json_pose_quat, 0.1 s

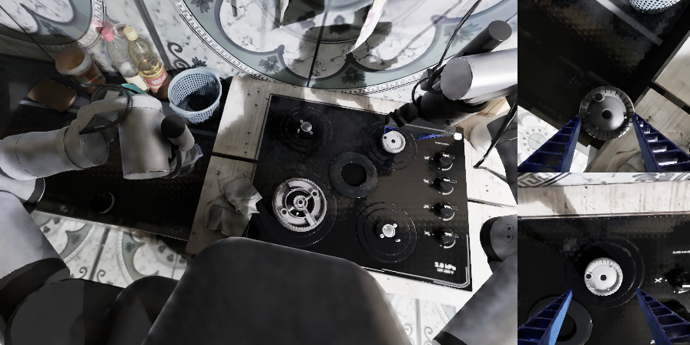R 522 -319 183, 20 -1 -98, -1 -100 1, 86. L 329 244 167, 22 15 -96, 58 -82 0, 64. Camera 139 -1 800, 31 6 -95, 19 -98 0
{"right": {"position": [0.522, -0.319, 0.183], "rotation": [0.004, 0.995, -0.003, 0.103], "gripper": 0.086}, "left": {"position": [0.329, 0.244, 0.167], "rotation": [0.039, -0.944, -0.301, -0.127], "gripper": 0.064}}

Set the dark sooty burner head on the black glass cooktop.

{"right": {"position": [0.522, -0.319, 0.182], "rotation": [0.003, 0.995, -0.003, 0.103]}, "left": {"position": [0.346, 0.213, 0.170], "rotation": [0.035, -0.953, -0.272, -0.128], "gripper": 0.048}}
